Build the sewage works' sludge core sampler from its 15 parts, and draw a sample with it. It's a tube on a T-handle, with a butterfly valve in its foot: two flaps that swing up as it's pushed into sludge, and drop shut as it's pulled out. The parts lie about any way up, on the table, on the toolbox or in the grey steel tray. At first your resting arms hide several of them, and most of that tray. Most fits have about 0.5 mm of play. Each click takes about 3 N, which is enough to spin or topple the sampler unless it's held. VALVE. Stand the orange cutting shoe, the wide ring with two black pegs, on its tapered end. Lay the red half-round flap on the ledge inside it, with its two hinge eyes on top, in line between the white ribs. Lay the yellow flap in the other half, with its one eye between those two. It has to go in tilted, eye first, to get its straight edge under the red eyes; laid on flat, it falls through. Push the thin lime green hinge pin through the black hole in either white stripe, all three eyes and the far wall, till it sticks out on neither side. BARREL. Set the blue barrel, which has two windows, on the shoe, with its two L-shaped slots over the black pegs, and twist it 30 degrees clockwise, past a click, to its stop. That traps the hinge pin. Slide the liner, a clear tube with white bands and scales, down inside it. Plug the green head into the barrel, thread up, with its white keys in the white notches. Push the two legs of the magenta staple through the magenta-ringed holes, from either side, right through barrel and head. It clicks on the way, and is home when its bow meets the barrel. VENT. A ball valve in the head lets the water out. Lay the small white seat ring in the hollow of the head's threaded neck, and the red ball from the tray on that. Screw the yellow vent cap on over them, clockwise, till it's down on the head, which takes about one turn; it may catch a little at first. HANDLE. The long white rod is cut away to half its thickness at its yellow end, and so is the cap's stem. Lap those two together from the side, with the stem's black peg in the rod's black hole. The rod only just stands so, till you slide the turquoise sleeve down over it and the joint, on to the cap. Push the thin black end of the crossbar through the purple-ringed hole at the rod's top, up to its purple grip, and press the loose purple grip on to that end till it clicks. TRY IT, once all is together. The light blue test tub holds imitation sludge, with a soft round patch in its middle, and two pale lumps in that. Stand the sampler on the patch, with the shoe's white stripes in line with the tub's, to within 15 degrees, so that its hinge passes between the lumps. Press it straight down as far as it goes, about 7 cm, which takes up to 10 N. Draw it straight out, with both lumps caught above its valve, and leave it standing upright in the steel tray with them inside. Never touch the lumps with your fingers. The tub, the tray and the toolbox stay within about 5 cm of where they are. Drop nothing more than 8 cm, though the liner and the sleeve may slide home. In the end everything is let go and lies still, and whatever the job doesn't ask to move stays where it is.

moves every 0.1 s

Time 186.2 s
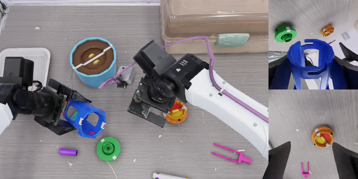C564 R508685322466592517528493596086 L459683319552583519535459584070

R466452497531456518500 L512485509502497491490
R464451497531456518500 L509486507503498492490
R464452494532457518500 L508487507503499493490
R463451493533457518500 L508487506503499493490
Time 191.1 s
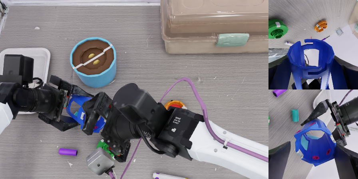C564 R469667309418557507448421532086 L462679321558579521530455584070

R492497502
R495496502
R497495502
R498496502
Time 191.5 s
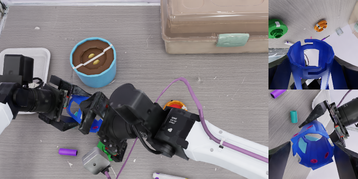C564 R468667309417556508449420532086 L462679321558579521530455584070

R499498501
hold
hold
hold
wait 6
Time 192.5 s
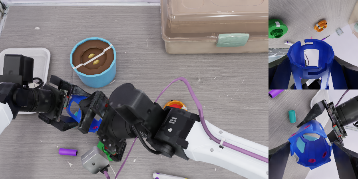C564 R467666310417555508450420532086 L462679321558579521530455584070

R501501500500500500472
R501501500500500500472
R501501500500500500479
R500501500500500500488
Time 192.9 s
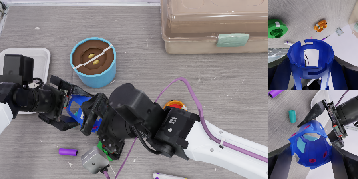C564 R467666310417556508449420532071 L462679321558579521530455584070

R500501500500500500488
R500501500500500500488
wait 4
L500500500500500500515
L500500500501500500515
L500500500501500500513
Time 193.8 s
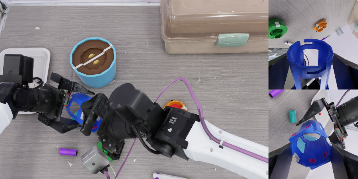C564 R467666310417556508449420532071 L462679321558579522530455584083

hold
hold
L500501498
L500501498
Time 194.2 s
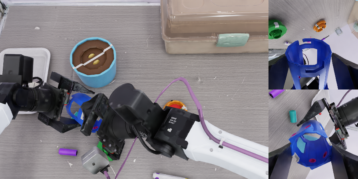C564 R467667310417556508449420532071 L462679322558578523530454584083

L500502498
L500502498
L500502498
L500502498
L492493488496502500500
L485483477493503500500
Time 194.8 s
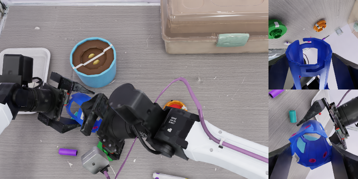C564 R467667310417556508449420532071 L462679321558579521530455584083

R520510499492502491490 L477472480497503500500
R539520497484505483490 L473461488503503499500
R562521503475510476490 L489472501516511500500
R577512509470514473490 L505487509525519500500
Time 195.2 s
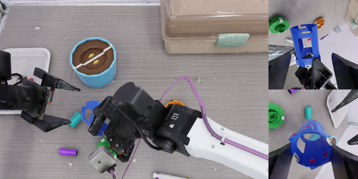C564 R477673310427568504440433545071 L455670320557578526532450580083

R581497516468518476490 L522504510532527501500
R580493513467520478490 L530512513538532501500
R577499507464520480490 L534515512540534501500
R575507502461521480490 L534513514542534500500
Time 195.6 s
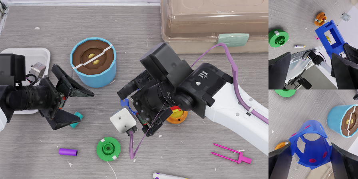C564 R499669321440580502445456572071 L463675321564570531551431551083

R570508502461522483490 L533511516544533500500
R567505504462523486490 L533513516545533499500
R556507508468522491490 L534515516545532499500
R547510511473520495490 L534516516545532499500
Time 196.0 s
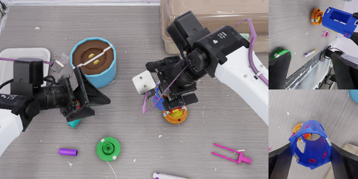C564 R518672329449586494463484591071 L473680324575557534559420506084

R531520500480513497490 L535514515546531499500
R516525490485506499490 L535513515548530498500
R505517483489501501490 L535513514549529497500
R501509483491500502490 L534513513550529497500
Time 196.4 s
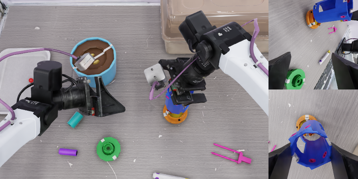C564 R524680331451587490470494595071 L483686326585544531553425460084

R499498487493500503490 L534512513550528496505
R499495488494500503490 L534511512551527495505
R500496487493500502490 L534511510552526494500
R501496486493500502490 L534512508552525494500
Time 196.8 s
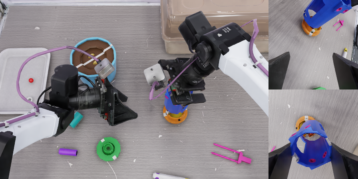C564 R523680331450586490470494595071 L493692329593529523535448422088

R501496487493500502490 L533512507552523493500
R502497489494500501490 L532511507552522493500
R503497492496500500490 L534515507547519493500
R503497497 L537518508542517493500
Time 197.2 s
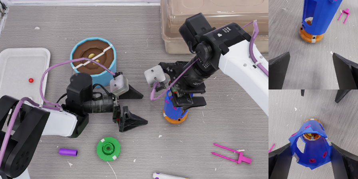C564 R523680328449585484470499595071 L503700329598517512516481403088

R502498500 L540517507528512494500
R501498503 L540515506516508496500
R500497504 L527505505509504497500
R499497503 L514500507507501498500
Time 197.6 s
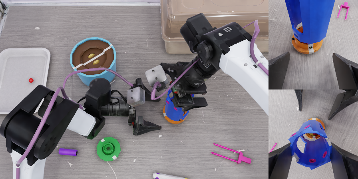C564 R524680327449585484470500595071 L514705327599512503504494400088

R499498503 L504498510505498499500
R499499502 L501500510504498499500
L500501510503498499500
L500501510503498499500
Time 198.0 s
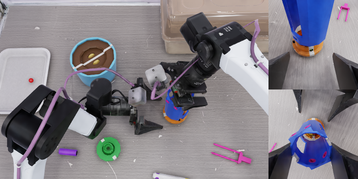C564 R524680327449585484470500595071 L515705328599511503504495400088

L500502508503498500500
L500502504
L499501502
hold
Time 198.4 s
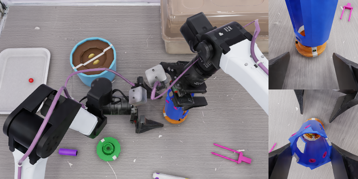C564 R524679327449585484470500595071 L515705329599511505505498400088

hold
hold
R499503503502500500490
R498506505503500500490
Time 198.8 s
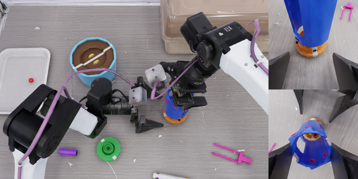C564 R523679328449585485470499595071 L515705329599511505505498400088

R499509502
R500513498501499498490
R502513495499499497490
R503510494499499497490
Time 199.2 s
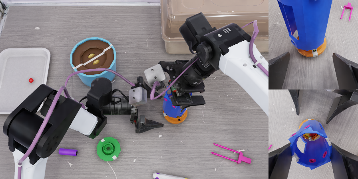C564 R522681329448584487470497595071 L515705329599511505505498400088

R502508495
R503508495499499497490
R503508494499499497490
R503508494499499497490
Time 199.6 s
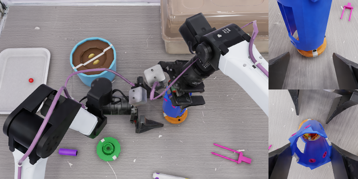C564 R522681329448584487470497595071 L515705329599511505505498400088

R503507495
R502504497
hold
hold
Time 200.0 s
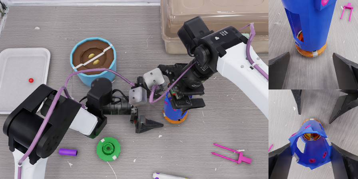C564 R523683328450585486469498595071 L515705329599511505505498400088

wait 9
R500500500
R500501501501500501490
R500502501
R500503502
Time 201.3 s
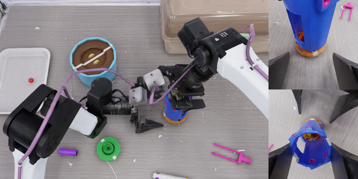C564 R523684328450586486469498595071 L515705329599511505505498400088

R499504503
R499507503
R500510502
R500512501500501500490
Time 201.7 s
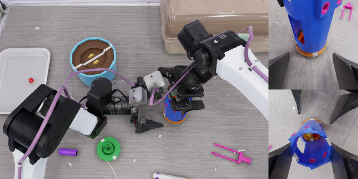C564 R523686328450586486469498595071 L515705329599511505505498400088

R500509501
R500504501
R500502501
R500502502
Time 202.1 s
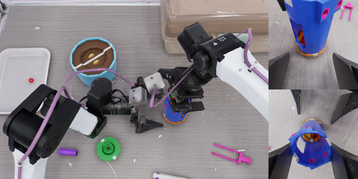C564 R523687328450586486470498595071 L515705329599511505505498400088

R500503502
R500502501
R500502501
R500502501
R500502501
R500502501
R500502501
R500502501
R500502501
R500502501 L509503503500499499500
R500502501 L517506505500497498500
